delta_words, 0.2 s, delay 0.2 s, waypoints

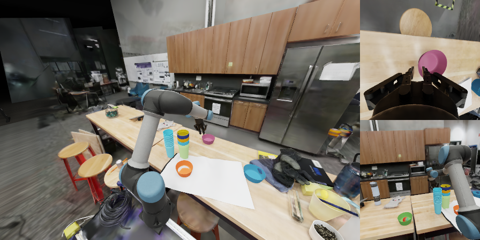R 177 599 928, 20 97 -15, 79 -25 -56, 25. Camera 678, -2 44 90, 100 5 0

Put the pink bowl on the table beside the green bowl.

R down 7 near 2 tipaway 0
